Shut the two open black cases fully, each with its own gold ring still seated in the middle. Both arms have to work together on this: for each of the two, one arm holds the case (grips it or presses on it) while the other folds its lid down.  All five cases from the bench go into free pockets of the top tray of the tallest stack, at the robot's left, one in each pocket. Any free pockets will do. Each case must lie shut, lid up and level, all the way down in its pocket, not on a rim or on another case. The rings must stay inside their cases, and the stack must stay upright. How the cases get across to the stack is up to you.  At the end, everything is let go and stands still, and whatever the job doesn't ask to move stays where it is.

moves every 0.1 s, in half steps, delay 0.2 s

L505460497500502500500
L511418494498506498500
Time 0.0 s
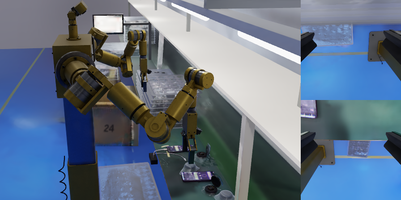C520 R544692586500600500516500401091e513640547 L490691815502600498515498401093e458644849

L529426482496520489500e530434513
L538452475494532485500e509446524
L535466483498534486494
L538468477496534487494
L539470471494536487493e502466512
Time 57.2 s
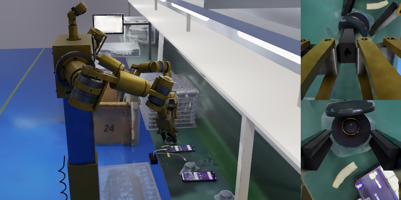C520 R531737723520586546592499461054e509635614 L533724730509594468403501476000e476651804

L494510485
L498506490
L497508491
L497508491
L497508491
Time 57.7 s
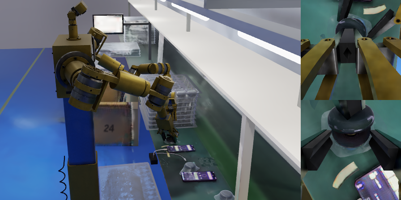C520 R531737723520586546592499461054e509635614 L533726727508594468403501476000e476652802

L497508493
L497508493
L497508493
L499506496
L499506496
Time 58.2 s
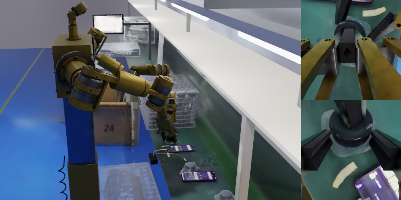C520 R531737723520586546592499461054e509635614 L532728725509594468403501477000e476653801

L499506496
L498504498
L498502498
L498502498
L498504498
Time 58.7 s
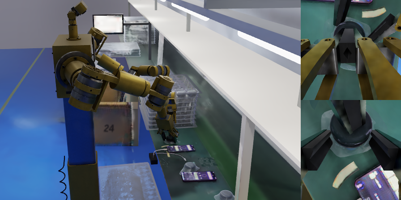C520 R531737723520586546592499461054e509635614 L532729724509594468403501476000e475653800

L498504498
L498504498
L498504498
L498504500
L498504500
L498504500
L500504500
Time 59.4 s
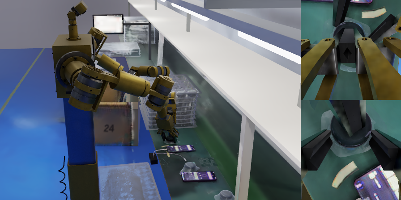C520 R531737722520587546592499462054e509635614 L532730724509594468403501476000e475653800

L498504500
L500500500
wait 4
R500500500500500500519
R500500498500500500519
R500502500500500500516
hold
hold
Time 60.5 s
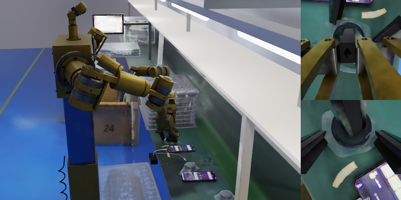C520 R531737723520586546592499462070e509634613 L532730723508594467403501476000e475653799

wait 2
R491482480 L500486498500496500500
R484466461 L502470498500494500500
R487458452 L503464496498494500540
R489458450 L507462495498492500540
R489458452 L505462495500492500540
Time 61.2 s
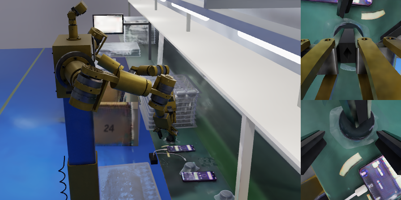C520 R527733719519586547592500462072e512632609 L532727723509594468404500473004e476653799

R487458452 L505462495500494500540
R496474471 L505476497498498500531
R503492490 L502490498500500500519
L500498500500500500506
hold
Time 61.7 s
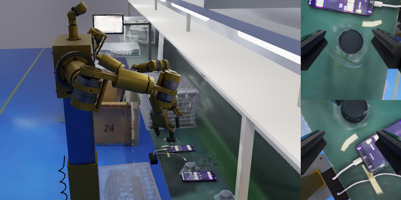C520 R524724709520586547592499462072e518626600 L533719723511594468405500468069e478650799

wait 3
R516504488500506500500e503500492
R556512450498520502500e510496471
R605520397495538503500e517492440
R649524343493556503500e522488410
R673524294493568503500e519484388
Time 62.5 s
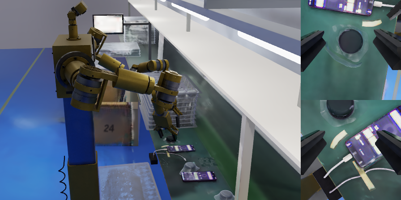C520 R531726702523587544588500452072e519625595 L533719723511594468405500468072e478650799

R677520254494578501500e514478371
R667512224496584499500e503474361
R643502210498584498500e491472359
R615494210499580496500e480472365
R583488231499574494500e472472380
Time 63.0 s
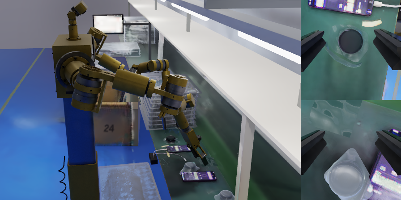C520 R573731644542589518538500408072e522621566 L533719723511594468405500468072e478650799

R554484267499564492500e469476400
R531484323501546494500e471480425
R514490393501526496500e481486453
R507496455500512498500e493494483
R501500492
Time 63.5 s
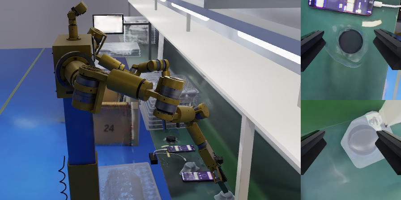C520 R589728587549587492484500401072e517615541 L533719723511594468405500468072e478650799

hold
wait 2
R500504500500500500510 L500512500500500500510
R500510500500500500510 L500522500500498500510
R500514500500500500508 L496528499500498500507
R500514500 L496528499
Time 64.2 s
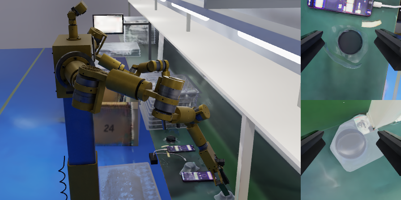C520 R590728583549586490481500402074e516614539 L533719722511594467405500469075e478650799

R500514500 L498528500
R500514502 L498528502
R498514502 L498528502
R498514500 L498528502
R500514500 L498528502
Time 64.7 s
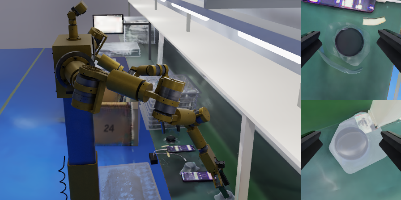C520 R590731584550586490481500402081e516616540 L532727722511594467405500468081e475654799

R500514500 L498528500
R498514500 L498526500
R498512500 L498524502
R498510500 L498520500
R500508500 L500518500
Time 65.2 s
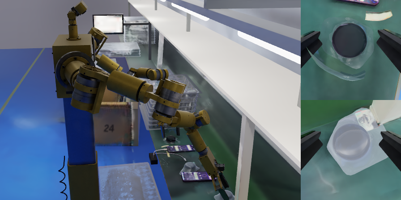C520 R590734584550586490481500402081e516617541 L533733723511594468405500467081e473656799

R500506502500500500492 L500512500500500500492
R500506500500500500492 L498508500500500500492
R498504500500500500460 L498506500500500500460
R500502500500500500465 L500502500500500500465
R500500502500500500477 L500500500500500500476
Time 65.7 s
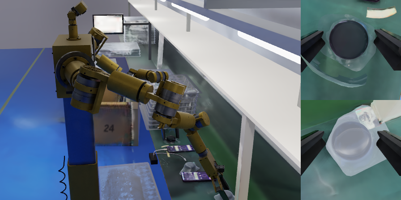C520 R590736584550586490481500402068e516618541 L532737723511594468405500467068e472657798

R500500500500500500484 L500500500500502500484
R500500500500500500484 L500500500500500500484
R500500500500500502484 L500500500502500500484
R500474500 L500452500
R500448500 L500404500
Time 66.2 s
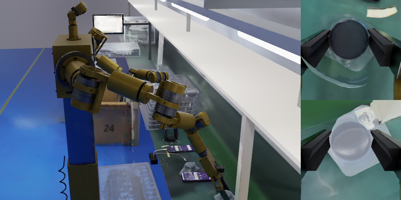C520 R590736583550586490481500402056e516618541 L533737723511594468405500468056e473656799

R498436516500492498490 L506384511498492498490
R493436531500486498490 L509384522498484498490
R481434558500476500490 L506390537500482498490
R474434579500466500490 L507392548500482498490
R470434589500464498490 L506394552498490498490
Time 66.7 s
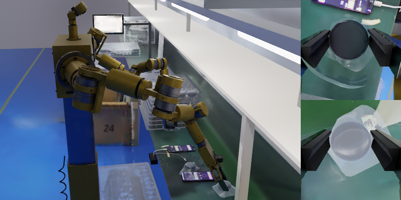C520 R588724589550587494489500401056e516612539 L531714726513594469408499461056e478650801

R469434586500464498490 L506392552
R470434589502464500490 L508392554
R471434587502464500490 L508392554
R471434587500464498490 L508392554
R470434589500464498490 L506392552
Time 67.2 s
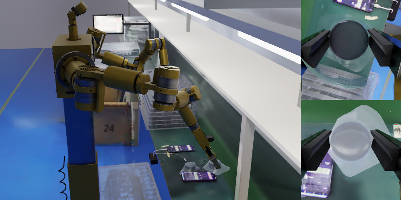C520 R579708610549587510521499402056e516605538 L531687739514594469411499455056e483639808

R484458554502480500490 L507434531
R497484518 L507476509
hold
hold
hold
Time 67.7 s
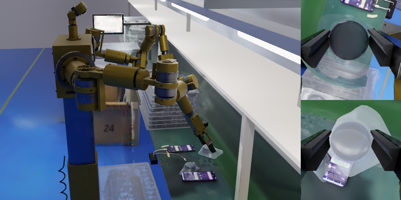C520 R574698624546587520540500408056e517600540 L532671747515594469411500455056e486629813

L504504527e496502516
L516512593500492502490e481512558
L522522673497480504490e459522607
L514524729500474502490e435524638
L495522744502474500490e420518642
L481514716502476498490e419512619
L480506647502482500490e442506576
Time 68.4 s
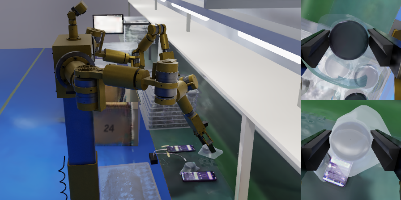C520 R574698624546587520540500408056e517600540 L536675783518594471416499445056e478633831

L488502563500492500490e475500531
L498500514
hold
hold
hold
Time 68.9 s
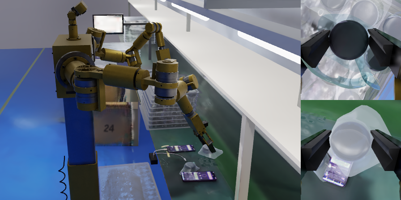C520 R574698624546587520540500408056e517601541 L532676808521594473422500437056e468634847

R503502509500498500490e503502507
R507508533498494498490e512506526
R510518568496486497490e524514556
R508530608496480499490e530524583
R501540640498476500490e530532608
R483550667498472500490e525542627
R464556685498470500490e515550642
